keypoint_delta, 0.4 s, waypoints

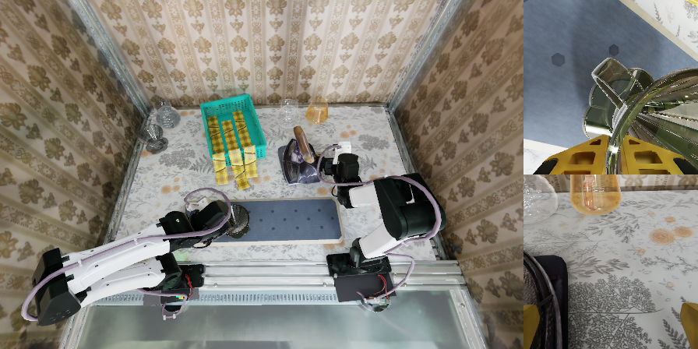R 257 782 526, 1 41 91, 100 -1 -1, 93. L -149 776 256, 21 89 40, 80 -39 45, 5. Camera 852, -2 87 50, 100 3 0

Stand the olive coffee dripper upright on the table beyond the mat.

R500500500 L482453515492504496501499501
